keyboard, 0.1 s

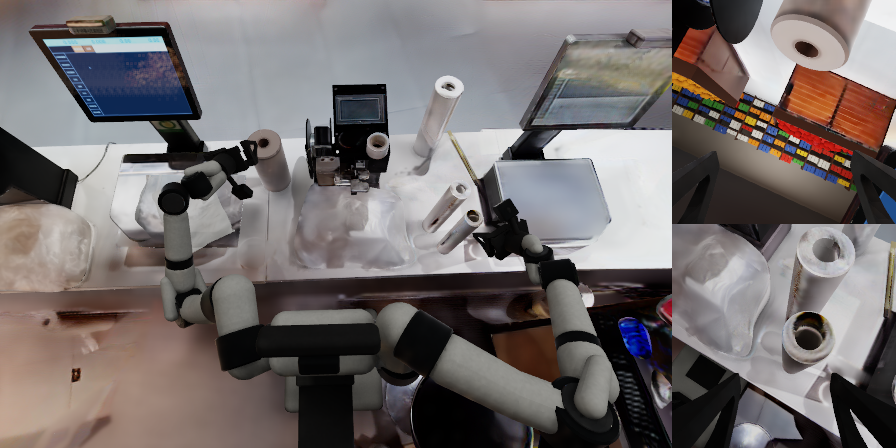R 395 866 305, -35 75 56, 85 0 53, 62. L -270 811 526, 21 53 82, -91 41 -3, 89. Camera 1208, -1 94 35, 100 1 0

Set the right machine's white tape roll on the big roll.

R> d7 f1 L> d22 r7 w2 k1 e3 j2
